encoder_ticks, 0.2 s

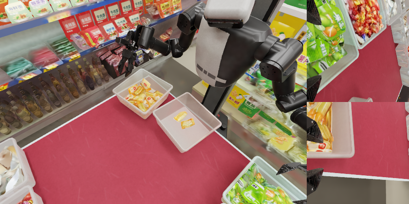R joints 7 -16 -35 -131 39 73 90, 362 -443 181, 64 24 -73, 19 -97 -15, 49. L joints 22 22 66 -110 -4 28 -94, 266 545 213, 70 -42 -58, -50 -86 1, 92. Camera 733 300 928, -40 -46 -79, -76 65 0
2123,1868,1650,561,2493,2880,3077,49,2295,2294,2800,797,2001,2362,974,92

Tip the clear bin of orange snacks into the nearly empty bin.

2124,1845,1684,569,2512,2932,3086,46,2295,2294,2800,797,2001,2362,974,92
